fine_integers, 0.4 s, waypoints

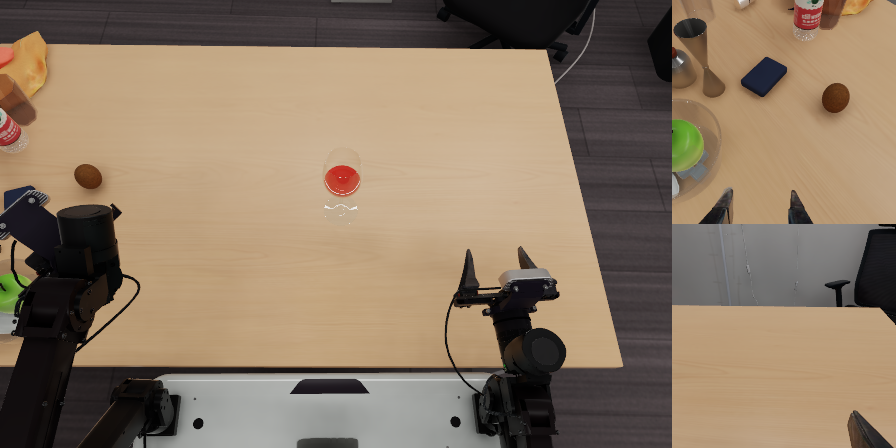R 248 -292 159, 100 7 -2, 7 -100 -3, 88. L 246 411 249, 53 67 -53, 79 -62 0, 26. Camera -21 -3 904, 40 -1 -91, -1 -100 1
24778,-29209,15941,-21984,-390,-21463,8780,24580,41138,24884,-21794,-10663,-12174,2632

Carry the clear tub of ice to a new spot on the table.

24778,-29210,15942,-21984,-390,-21463,8780,24107,48089,22674,-25440,-6012,-11389,2613
